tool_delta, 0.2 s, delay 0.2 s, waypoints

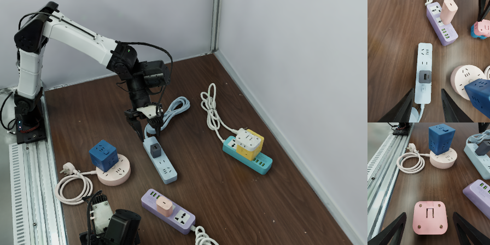R -188 842 421, -27 64 72, 94 -1 35, 84. L -99 804 703, 22 83 -52, -88 -6 -48, 51. Camera 896, 0 73 69, 100 0 0

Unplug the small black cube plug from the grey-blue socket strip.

R577534465508507515501 L502501500500500501501
